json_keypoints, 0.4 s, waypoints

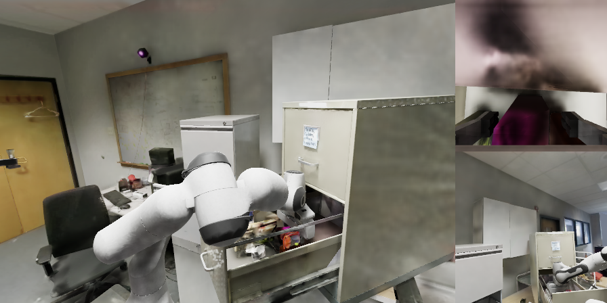R 482 -343 216, 2 -2 -100, -57 -82 0, 78. Camera -338 -563 783, 81 54 -23, 54 -84 -5
{"arm": {"points": [479.9, -340.9, 335.6, 509.8, -302.4, 215.5, 454.4, -383.2, 215.7]}}

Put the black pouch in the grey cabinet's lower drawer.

{"arm": {"points": [479.4, -339.6, 323.7, 506.7, -299.1, 203.8, 452.1, -380.1, 203.7]}}
